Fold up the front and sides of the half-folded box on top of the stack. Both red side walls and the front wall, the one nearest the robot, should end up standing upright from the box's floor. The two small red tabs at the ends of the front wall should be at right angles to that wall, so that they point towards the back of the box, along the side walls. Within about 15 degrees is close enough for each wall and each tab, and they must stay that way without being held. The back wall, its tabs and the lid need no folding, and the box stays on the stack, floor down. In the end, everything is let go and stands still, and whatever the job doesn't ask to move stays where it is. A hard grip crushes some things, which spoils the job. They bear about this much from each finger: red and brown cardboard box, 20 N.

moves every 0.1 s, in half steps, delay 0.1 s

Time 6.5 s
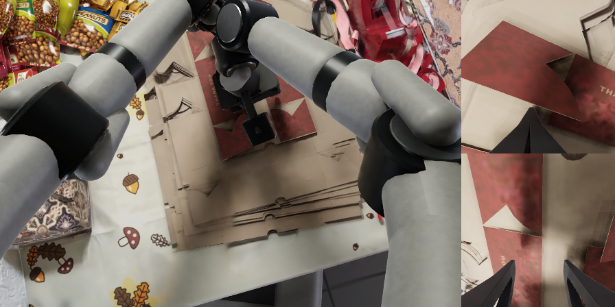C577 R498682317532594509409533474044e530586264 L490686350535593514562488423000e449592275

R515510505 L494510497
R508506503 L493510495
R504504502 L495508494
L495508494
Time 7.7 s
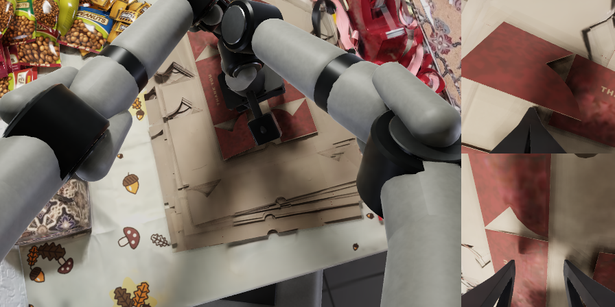C577 R500684318532594509409533474044e530586264 L490686350535593514562488423000e448593275

hold
R504504500 L498506498
R510508501 L498508498
R522506504 L500508498
R533504507 L500506498
R531502507 L498506496
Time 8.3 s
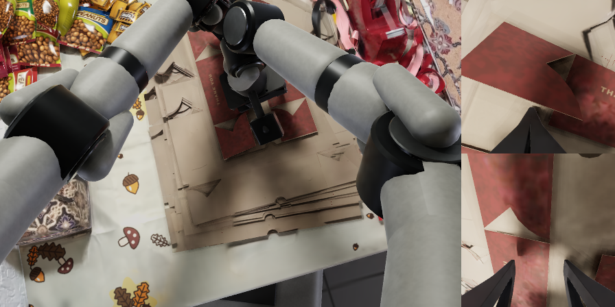C577 R501684318531595510409532473044e530587264 L490686350536592514562487423000e448593275

R533500507 L498506496
R529494505 L498506496
R527488505 L498506496
R524480504 L498506496
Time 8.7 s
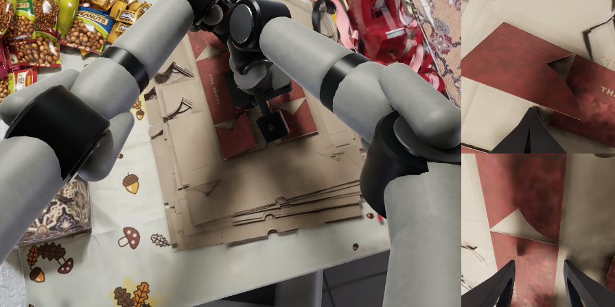C577 R503684319531595509409532473044e531586264 L490686350535592514562488423000e448593275

R519470504 L498506496
R511478505 L498506496
R506492501 L498506496
R506508497501500494500 L498506496
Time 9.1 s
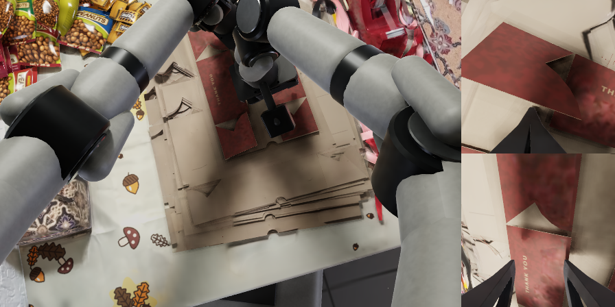C577 R505680320531595510409532474044e532584264 L491686350536592514562488423000e448593275

R510518497501502494500 L498506496
R512496501 L498506496
R517468504 L498506496
R536446514 L498506496
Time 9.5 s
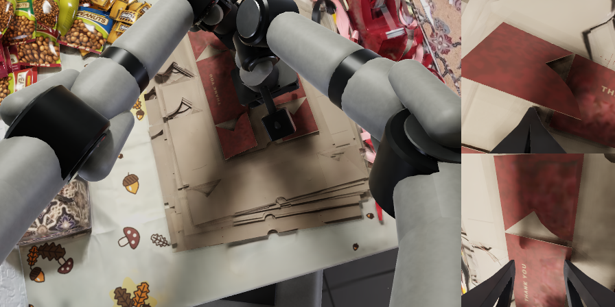C577 R505681319532594509409533474044e533584264 L491686350536592514562488423000e448593275

R561440522 L498506496
R558458516 L498506496
R554474515 L498506496
R552484515 L498506496
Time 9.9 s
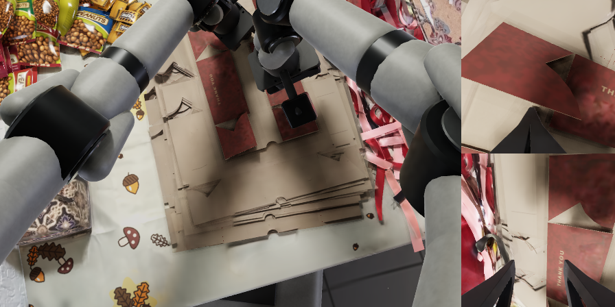C577 R514673322534594509410535474044e537578263 L491686350536592514562488423000e448593275

R548490513 L498506496
R547492511 L498506496
R525490506 L498506496
R506486503 L498506496
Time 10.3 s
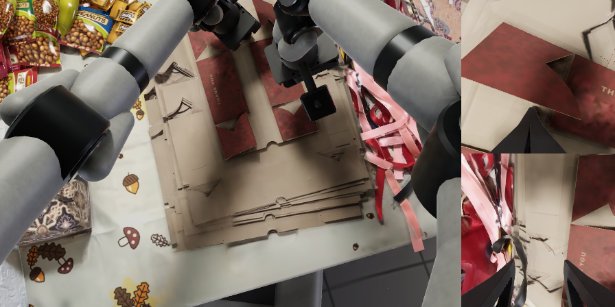C577 R521671323533594509410534474044e539577262 L491686350536592514562488423000e448593275

R475482494499500510500 L498506496
R448482485496500521500 L498506496
R442484484494500521500 L498506496
R440490486494500523500 L498506496
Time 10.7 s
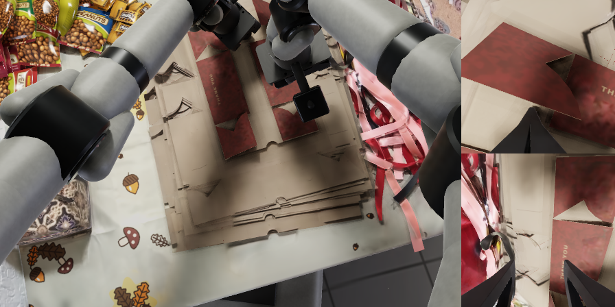C577 R514669322525597507407526473044e540576262 L491686350536592514562488423000e448594275

R434496485493500527500 L498506496
R446498485494500523500 L498506496
R452512481492500525500 L498506496
R439518478489500531500 L498506496
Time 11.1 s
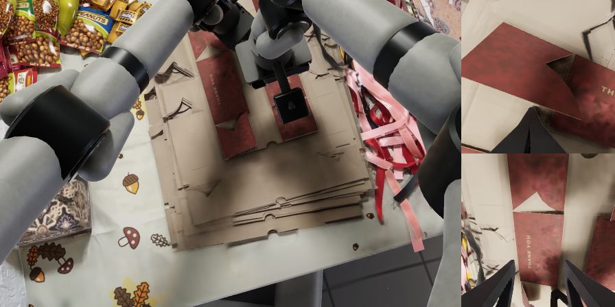C577 R503668320509600504404510472044e540578262 L491686350536592514562488423000e448594275

R442528480489500533500 L498506496
R452536481489500533500 L498506496
R473526487492500519500 L498506496
R483528488492500519500 L498506496
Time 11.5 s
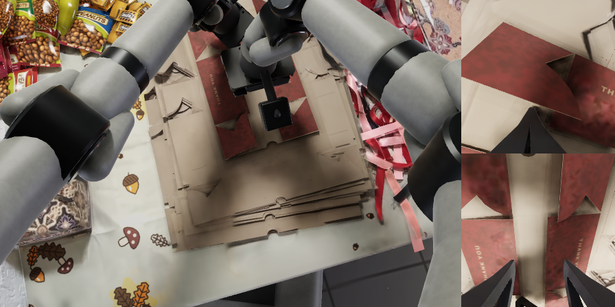C577 R493673316487599497405487473044e540584262 L491686350536592514562488423000e448594275

R481528494494500523500 L498506496
R483526494494502521500 L498506496
R491530487492500517500 L498506496
R491524495494500519500 L498506496
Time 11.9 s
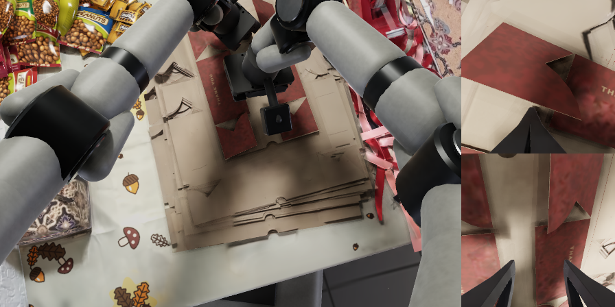C577 R490678315474596493408473473044e539590261 L491686350536592514562488423000e448594275

R494520501496500517500 L498506496
R495518494495500513500 L498506496
R493512495495500509500 L498506496
R492506497 L498506496
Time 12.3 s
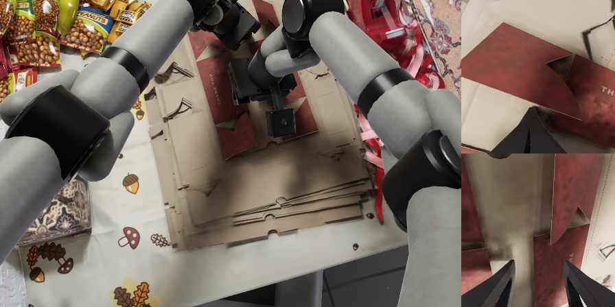C577 R489682315464593490411462475044e537595261 L491686350536592514562488423000e448594275

R490504499 L498506496
R488506499 L498506496
R488508499 L498506496
R494508499 L498506496
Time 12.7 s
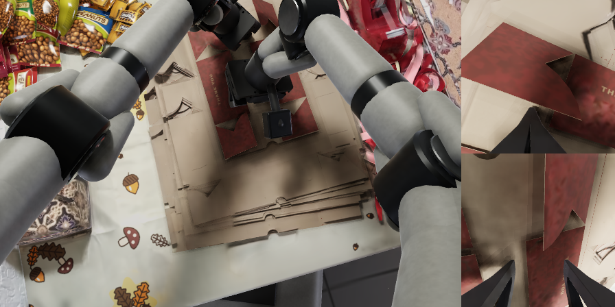C577 R487683314462592488412461475044e536596261 L491686350536592514562488423000e448594275

L498506496
R500502504 L496506496
R503502506 L498506496
R500500504 L498506496
R502500504 L498506496
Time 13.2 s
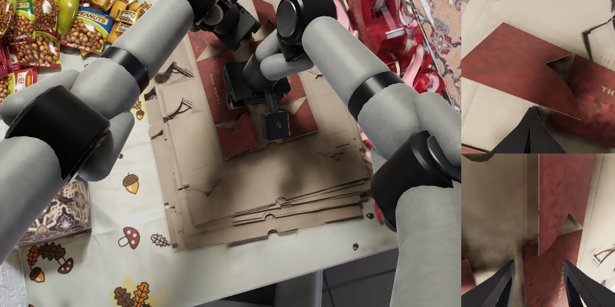C577 R486683313462592488412460475044e536596261 L491686350536592514562488423000e448594275

L498506496
L496506496
L496506496
R496504500 L498508496
R492508501502498500500 L498510496
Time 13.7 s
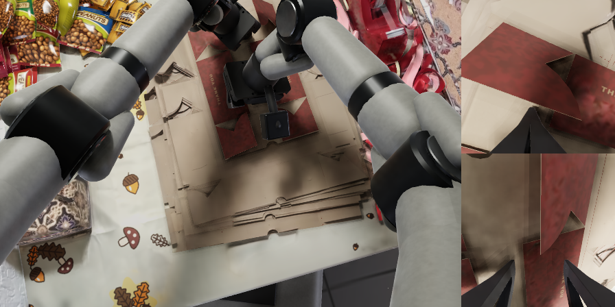C577 R486683314462592489411461475044e535596261 L491686350536592514562488423000e448594275

R486508497 L496510496
R479504492 L497510494
R479502492 L497510494
R481502490 L497508494
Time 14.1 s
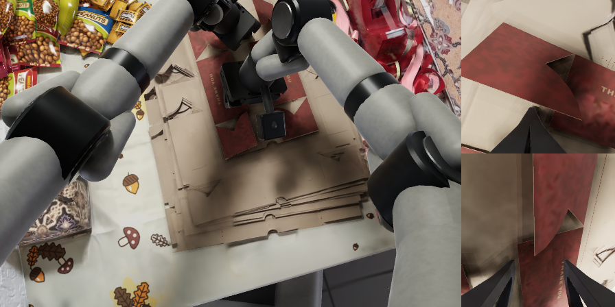C577 R485684314463592490411462474044e535597261 L491686350536592514562487423000e448594275

R485496493 L497510494
R485490493 L497510494
R485484491 L497508494
R485482491 L497508494
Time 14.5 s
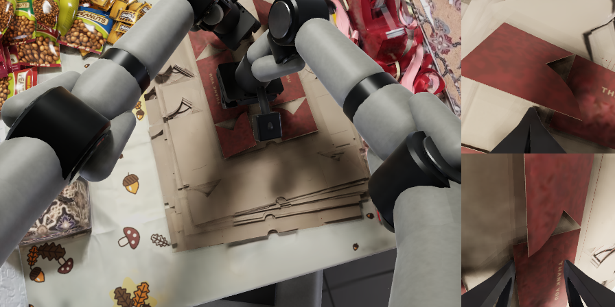C577 R484683314464593491411463475045e535596261 L491686350536592514562488423000e448594275

R485482491 L497510494
R485484493 L495510494
R489486493 L495510492
R502496496 L495510492
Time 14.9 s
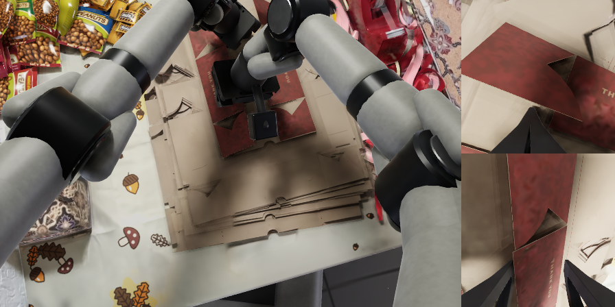C577 R481680314462592490411461475045e536595261 L491686350536592515562488423000e448594275

R508502499 L495510492
R508502499 L495510492
R506502495 L495510492
R502498496 L495510492
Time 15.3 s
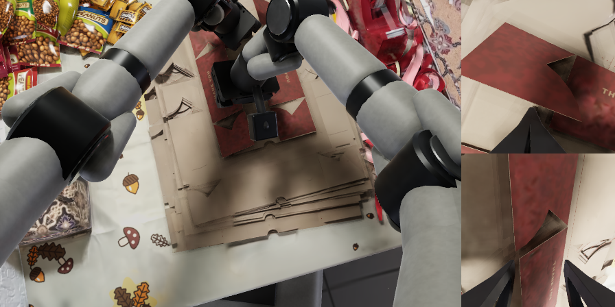C577 R482681314463592490411462474045e536595261 L491686350535592515562489422000e448594275

R502498496 L495510492
R502498496 L495510492
R502498496 L495510492
L495510494
L495510492
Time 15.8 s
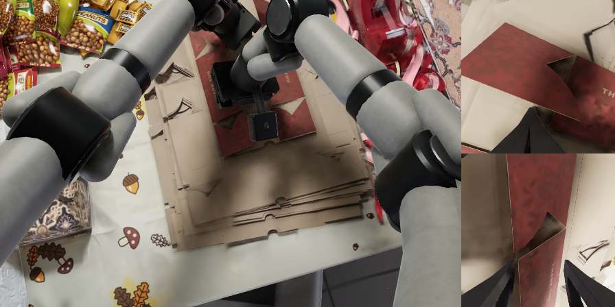C577 R482681313463592490412461474045e536595261 L491686350535592515562489422000e448594275

L495510492
L495510492
L495510492
L495508492
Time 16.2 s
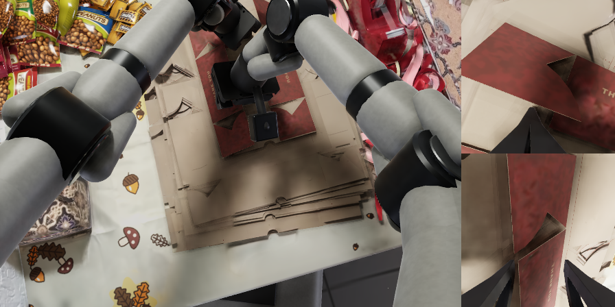C577 R482681313463592489412461474045e536595261 L491686350535592515562489422000e448594275

R492496503498502502500 L495510492
R486492505498506502500 L495510492
R464462498 L495510492
R441432490 L495510492
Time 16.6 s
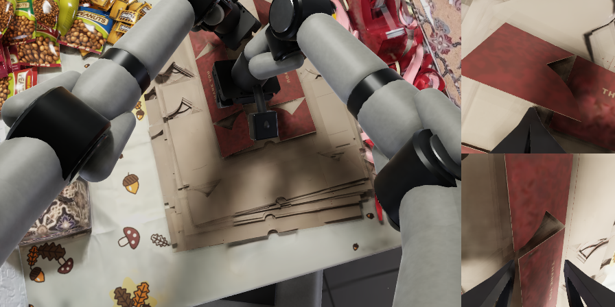C577 R482680313462592489411460476045e536595261 L491686350535592515562489422000e448594275

R435440489 L495510492
R447472493 L495510492
R467500493 L495510492
R473504489 L495510492
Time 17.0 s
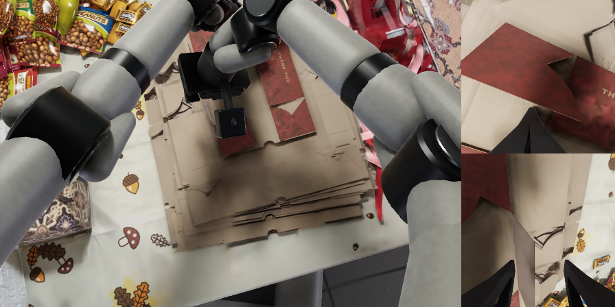C577 R470669311461592490412460476045e536590262 L491686351535592515562489423000e448594275

R481496496 L495510492
R492492497 L495510492
R528492499 L495510492
R558492500 L495510492
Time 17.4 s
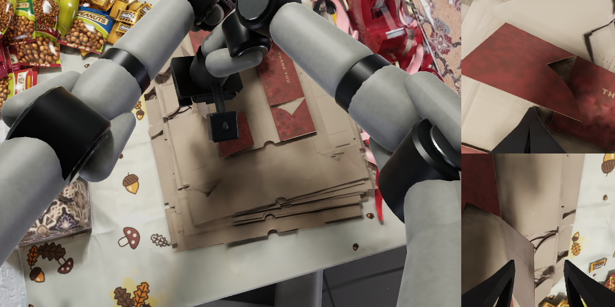C577 R467669310461591489412459476045e537590262 L491686351536592515562489423000e448594275

R574498500 L495510492
R575510484 L495510492
R565512469 L495510492
R542510474 L495510492
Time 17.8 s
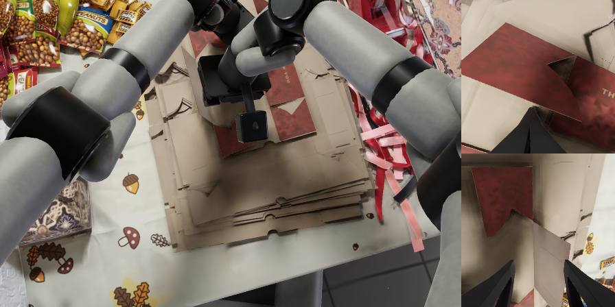C577 R479667309461592490412460476045e544588259 L491686351536592515562488423000e448594275

R539526472 L495510492
R537532464 L495510492
R530542457 L495510492
R531548465 L495510492
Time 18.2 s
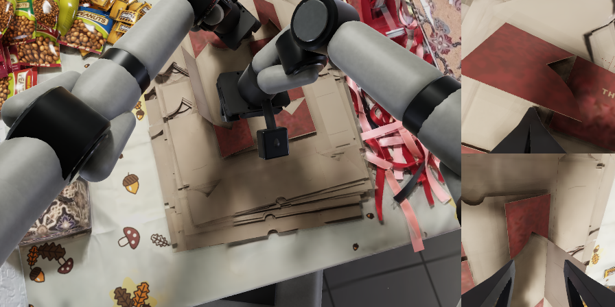C577 R486671303461592490412460475045e551588255 L491686351536592515562488423000e448594275

R514542476 L495510492
R504536483 L495510492
R483530488 L495510492
R462524486 L495510492
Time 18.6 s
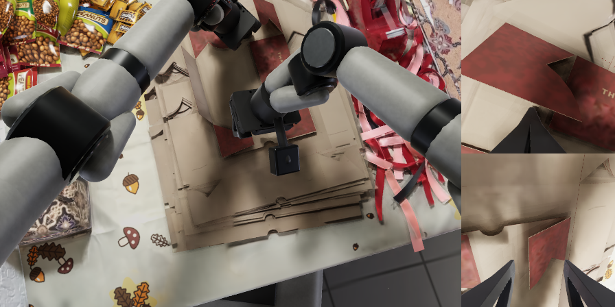C577 R489678299462592490411460476045e553591252 L491686351536592515562488423000e448594275

R461494488 L495510492
R465464490 L495510492
R463452494 L495510492
R462456498 L495510492
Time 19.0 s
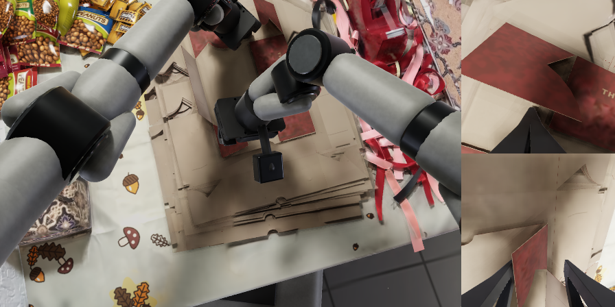C577 R482675296460591489412459476045e553591253 L491686351536592515562488423000e448594275

R467478491 L495510492
R469490489 L495510492
R473496491 L495510492
R469494493 L495510492
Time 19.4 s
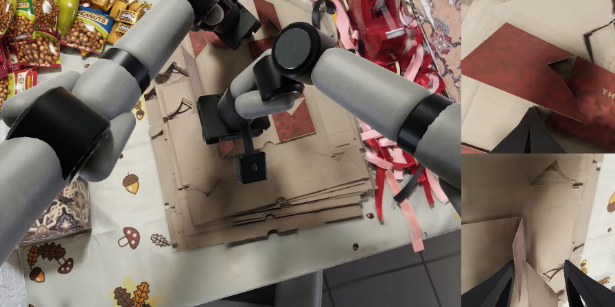C577 R477671295461592489411460477045e552588253 L491686351536592515562488423000e448594275

R481492496 L495510492
R494490499 L495510492
R527490513505500485500 L495510492
R555488529507500473500 L495510492
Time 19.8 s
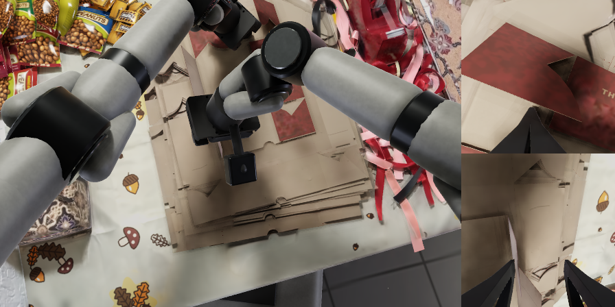C577 R474669295462592490411460476045e551587254 L491686351536592515562488423000e448594275

R549490525506500477500 L495510492
R552498533506502475500 L495510492
R556508537507502471500 L495510492
R545508532506500475500 L495510492
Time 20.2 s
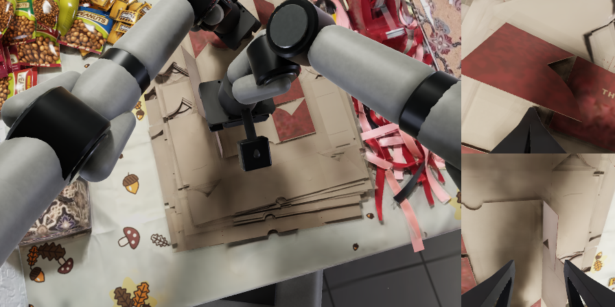C577 R484667301477597495406477475045e550582256 L491686351536592515562488423000e448594275

R530508537506498477500 L495510492
R537518545507498469500 L495510492
R530516535508500477500 L495510492
R521516532508498477500 L495510492
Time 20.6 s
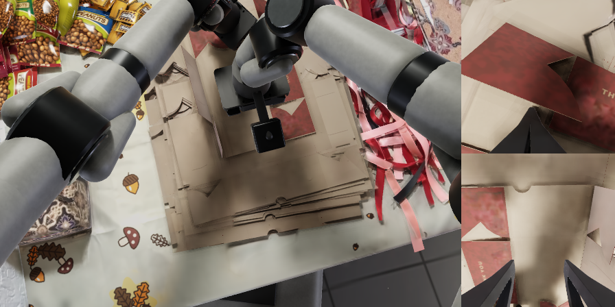C577 R493670309495600499403494475045e546580259 L491686351536592515562488423000e448594275

R524528538507498471500 L495510492
R517522528506498477500 L495510492
R506524518506498479500 L495510492
R510530515506500475500 L495510492
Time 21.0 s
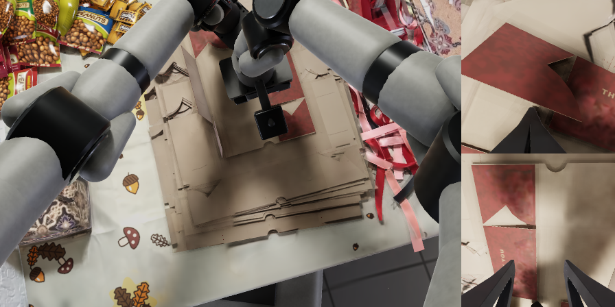C577 R497673316510599503404510475045e539581262 L491686351536592515562488423000e448594275

R507532513506500477500 L495510492
R501530506506500479500 L495510492
R502528504506500479500 L495510492
R500526500504500481500 L495510492
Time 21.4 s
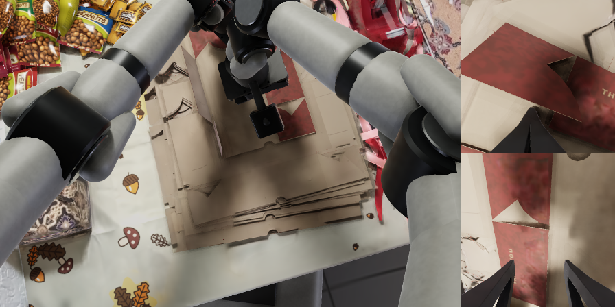C577 R499677318523597507406524475045e534583264 L491686351536592515562488423000e448594275

R498520500505500485500 L495510492
R500514500503500490500 L495510492
R504512500501500494500 L495510492
R508512501 L495510492
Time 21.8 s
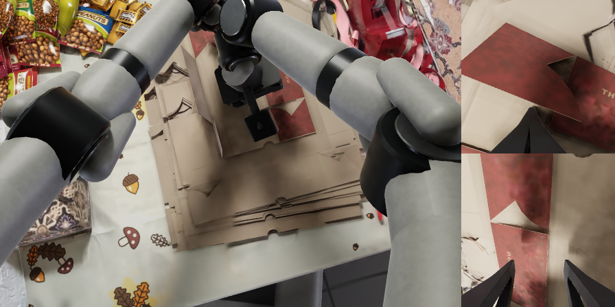C577 R499680319532594509409533475045e530585264 L491686351536592515562488423000e448594275

R510514501 L495510492
R508514499 L495510492
R502510496 L495510492
R498506496 L495510492
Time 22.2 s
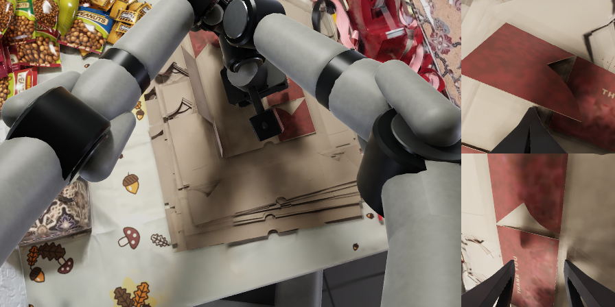C577 R502682319534593510410536476045e530586264 L491686351536592515562488423000e448594275

R498504496 L495510492
R498504496 L495510492
R498504496 L495510492
R498504496 L495510492
R498504496 L495510492
L495510492
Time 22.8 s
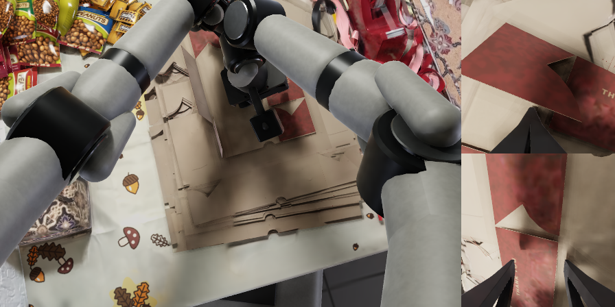C577 R502683319534594510410535475045e530586264 L491686351536592515562488423000e448594275

L495510492
L495510492
L495510492
R502506500 L495510492
R506512499 L495510492
R512510503 L495510492
R519506504 L495510492
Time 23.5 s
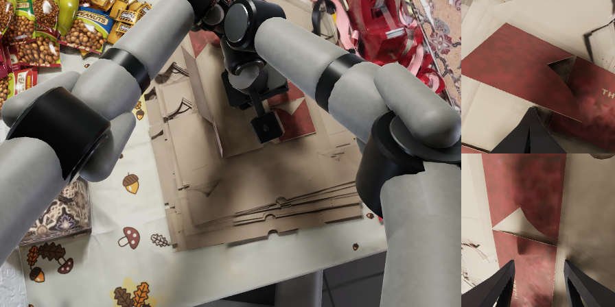C577 R502684319534594509410535475045e530587264 L491686351536592515562488423000e448594275

R523502506 L495510492
R521502504 L495510492
R521494504 L495510492
R521488504 L495510492
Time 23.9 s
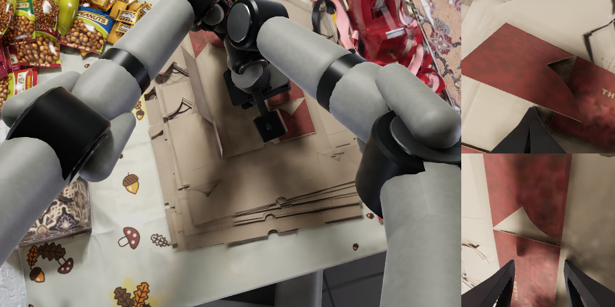C577 R503684319533594510410534474045e530587264 L491686351536592515562488423000e448594275

R521478504 L495510492
R517468504 L495510492
R511478505 L495510492
R508492501 L495510492
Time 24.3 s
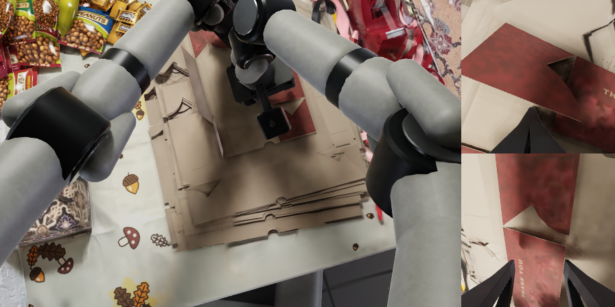C577 R504681320532594509409533475045e532585264 L491686350536592515562488423000e448594275

R508500499 L495510492
R508502497 L495510492
R508502499 L495510492
R508502499 L495510492
R506500499 L493510493
R506500499 L495510492
R506500499 L495510492
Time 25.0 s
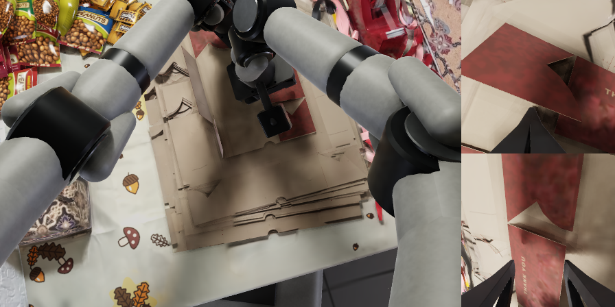C577 R504680320533594510409534475045e532584264 L491686350536592515562488423000e448594275

L495510492
L495510492
L493510493
L495510492
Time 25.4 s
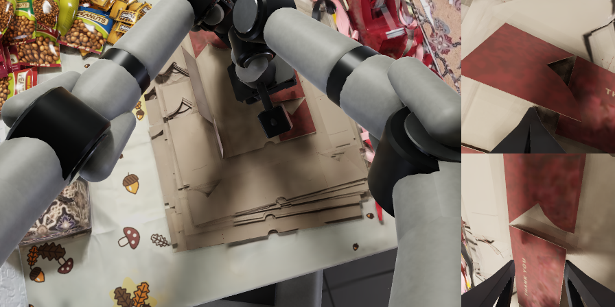C577 R505680320533594509410535475045e532584264 L491686350536592515562488423000e448594275

R506508499 L495510492
R510518499 L493512493
R520488502 L493512493
R527456505 L493512493
R540440516 L493512493
R551444523 L493512493
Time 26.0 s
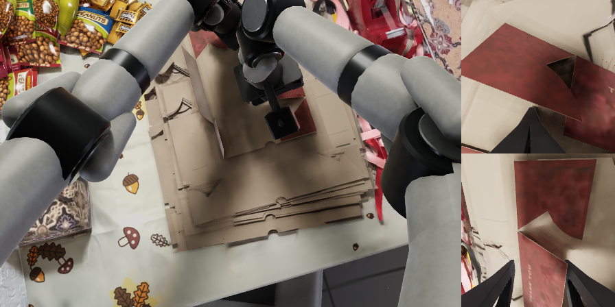C577 R508678319533594509410535475045e535583263 L491686351536592515562488423000e448594275

R556468518 L493512493
R556482516 L493512493
R544490514 L493512493
R533494511 L493512493
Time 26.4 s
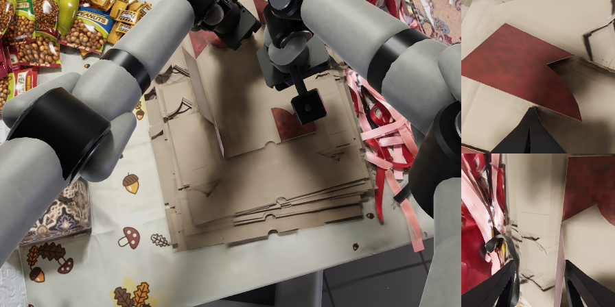C577 R518672323534594509410535475045e538578262 L491686351536592515562488423000e448595275

R513490507 L493512493
R500486504 L493512493
R471482487 L493512493
R447480473 L493512493
